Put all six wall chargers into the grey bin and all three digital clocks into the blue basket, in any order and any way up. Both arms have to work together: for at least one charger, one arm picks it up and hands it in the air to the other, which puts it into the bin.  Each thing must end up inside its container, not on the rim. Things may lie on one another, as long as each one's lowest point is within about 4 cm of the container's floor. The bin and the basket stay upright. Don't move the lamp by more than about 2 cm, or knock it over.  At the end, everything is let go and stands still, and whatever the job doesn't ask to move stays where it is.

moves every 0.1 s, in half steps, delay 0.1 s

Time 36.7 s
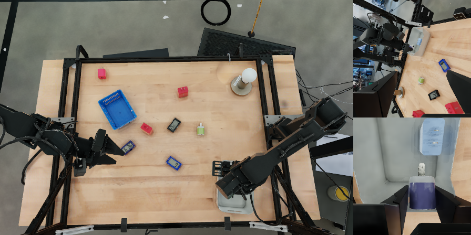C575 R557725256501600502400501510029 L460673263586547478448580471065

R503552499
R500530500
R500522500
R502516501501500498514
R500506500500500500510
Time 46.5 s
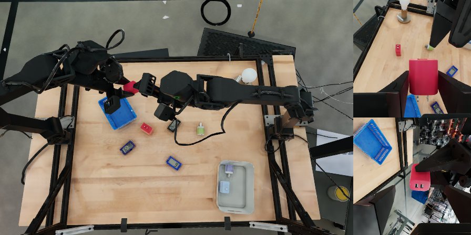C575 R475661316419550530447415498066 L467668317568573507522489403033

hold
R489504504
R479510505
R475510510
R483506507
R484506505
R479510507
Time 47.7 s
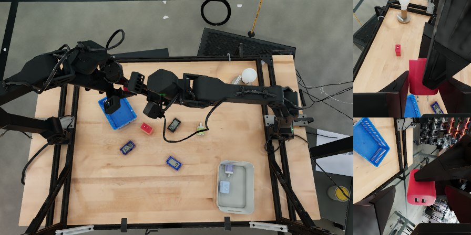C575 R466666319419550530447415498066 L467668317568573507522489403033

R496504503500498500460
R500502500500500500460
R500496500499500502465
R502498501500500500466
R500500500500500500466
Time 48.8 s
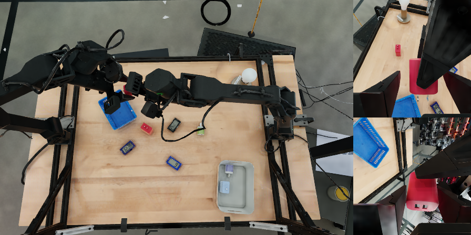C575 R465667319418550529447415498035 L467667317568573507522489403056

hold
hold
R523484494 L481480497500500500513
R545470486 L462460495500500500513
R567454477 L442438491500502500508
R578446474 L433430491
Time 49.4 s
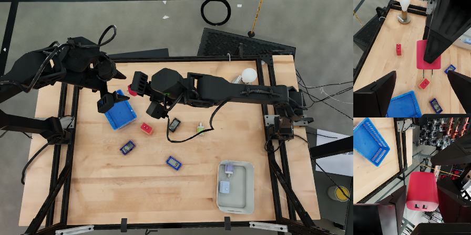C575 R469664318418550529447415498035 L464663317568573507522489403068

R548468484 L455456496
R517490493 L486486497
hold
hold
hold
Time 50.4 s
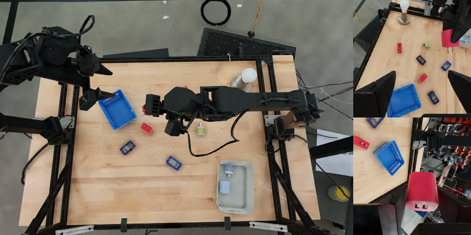C575 R482669297424564515435426482035 L456654315568573506521489403069

R647666285522404424490
R695658300523396422490
R727640333523394422490
R741610378521400426490
R730578424520412432490
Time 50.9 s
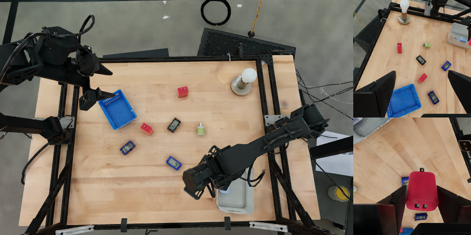C575 R526706249483598487449480417035 L456654315568573506521489403069

R700552461518428442490
R650530485512446457490
R589514497508468475490
R536504500503488490490
R506500501
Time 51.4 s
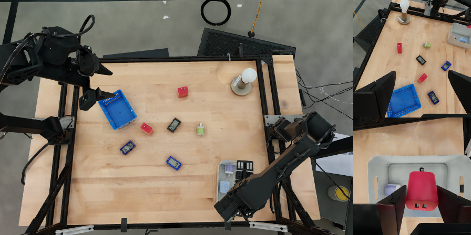C575 R564715241526597500491502400035 L456654315568573506521489403069

hold
hold
hold
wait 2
R503528499
R504556497
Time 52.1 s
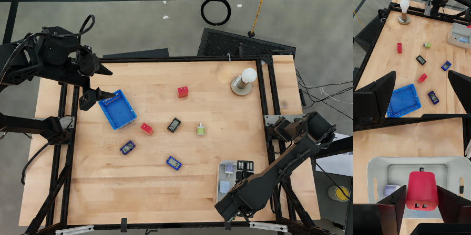C575 R565716241526597500491502400035 L456654315568573506521489403069

R502568496
R501566498
R500568500
R500568500
R500550500
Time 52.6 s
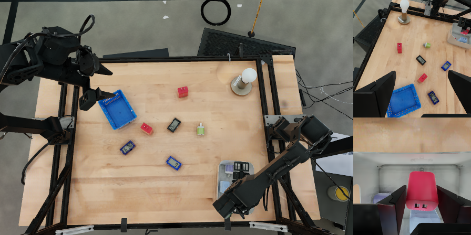C575 R565732241526597500491502400035 L456654315568573506521489403069

R500534500
R500516500503500499514
R497506501500500500510
R498500499500500500508
hold
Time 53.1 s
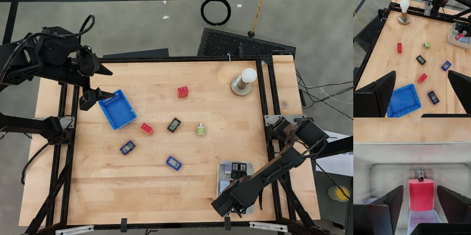C575 R565738241526597500491502400044 L456654315568573506521489403069

hold
hold
R498458499
R500416500
R500394500
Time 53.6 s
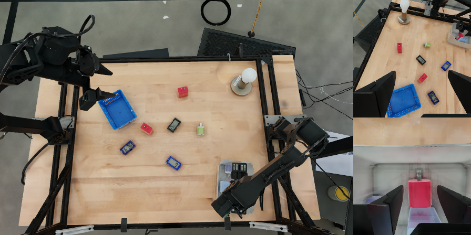C575 R565733241526597500491502400044 L456654315568573506521489403069

R502396501
R500438500
R499478502
hold
hold
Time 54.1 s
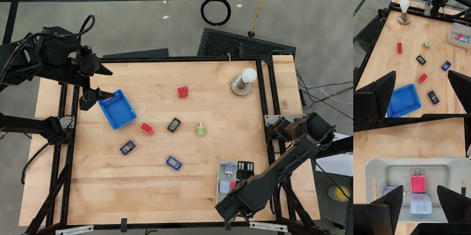C575 R565717241526597500491502400044 L456654315568573506521489403069

hold
L503506499499498502500
L514526494492496507500
L528556485484494514500
L537586474476490522500
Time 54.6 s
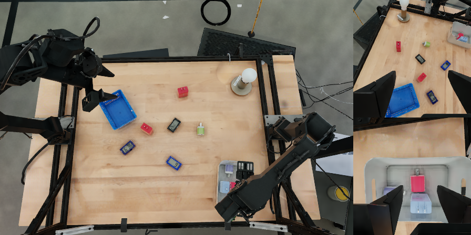C575 R565717241526597500491502400044 L457658314566575505523486404069

L542608460473488527500
L539628448472484533500
L529644436474482539500
L513654428478480540500
L498656423483478543500
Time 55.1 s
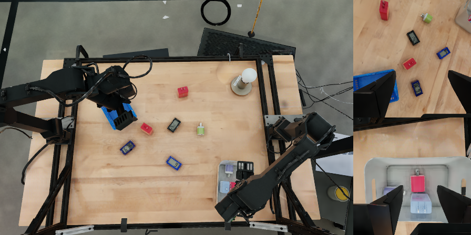C575 R565717241526597500491502400044 L466684304545589495538475411069

L482652424491476545500
L464642429498478541500
L451628438502480537500
L447608449505482531500
L450586462507484526500
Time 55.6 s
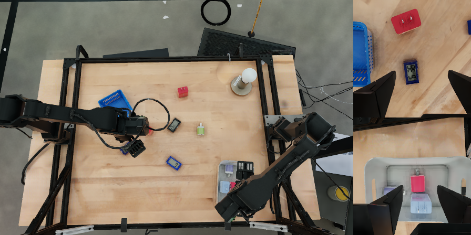C575 R565717241526597500491502400044 L458724284509599495563490423069

L459562475508488520500
L473536487505494512500
L489514495
hold
hold
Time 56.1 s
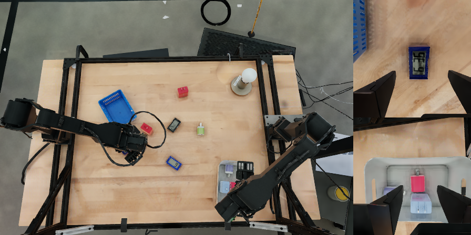C575 R565717241526597500491502400044 L451735280498600499569501427069

hold
hold
L499512502500500500489
L500524504500500500489
L500530504500502500493
L501530503
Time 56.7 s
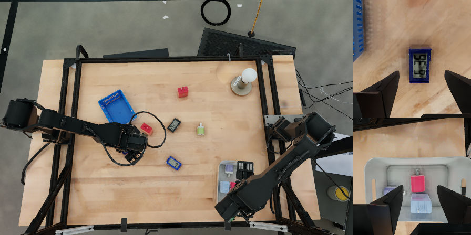C575 R565717241526597500491502400044 L451737280498600499569501427060

L499530502
L499520502
L497518501
L500522500
L500516500500500500460
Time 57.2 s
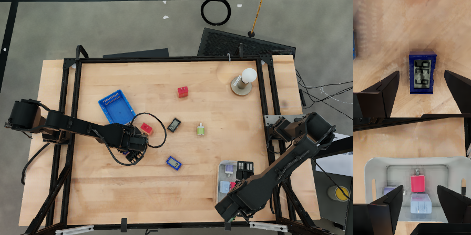C575 R565717241526597500491502400044 L451743281498600499568501427059

L500506500500500500460
L500500500500500500460
L498500499500500500467
L500500500500500500467
L497502501500500500467
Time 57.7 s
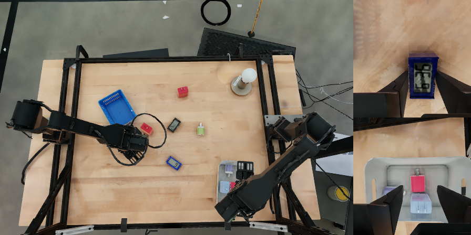C575 R565717241526597500491502400044 L451745281498600499568501427034

L500470500
L500440500
L492426530506506501490
L482428558512510504490
L476432584513512504490
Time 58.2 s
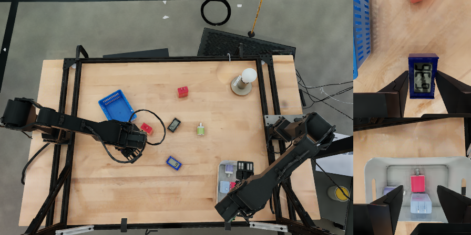C575 R565717241526597500491502400044 L450734284497600501567503425034

L473434591513512504490
L483462556508508502490
L496486518
hold
hold
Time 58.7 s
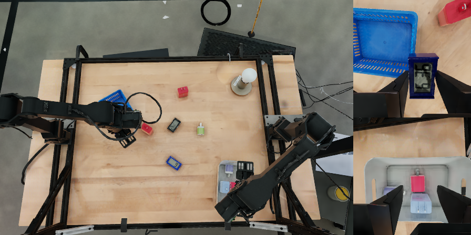C575 R565717241526597500491502400044 L446724298496600509561510421034

hold
L498502513
L495502547503504504490
L485506589507508508490
L474508616509512509490
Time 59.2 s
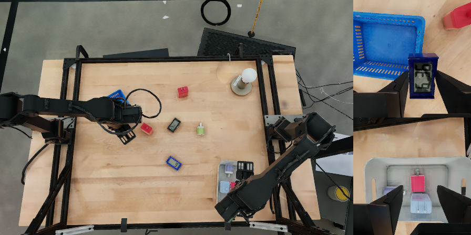C575 R565717241526597500491502400044 L445724304495599510560511421034

L461506619508512511490
L457506601505510512490
L468504565505506509490
L487502527
L497502505
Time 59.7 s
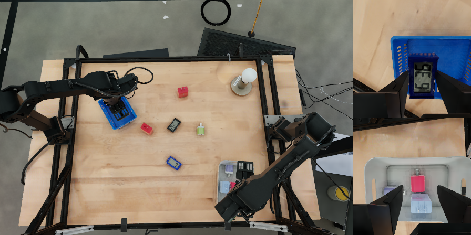C575 R565717241526597500491502400044 L438725327489598515552519417033

hold
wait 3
L497512501
L495522502
L494528504
L496522504
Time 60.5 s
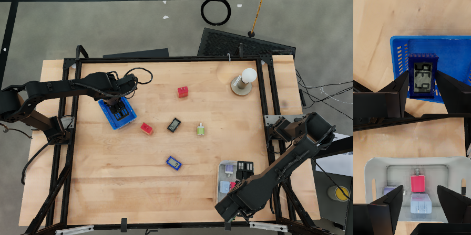C575 R565717241526597500491502400044 L437728327488598515553519417033

L499524502
L499528502
L499530502
L500528500
L498530499
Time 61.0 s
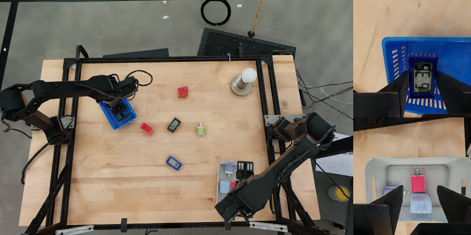C575 R565717241526597500491502400044 L436735328488598515553519417033

L498530499
L500520500
L502516501
L500520500
L500516500500502500514
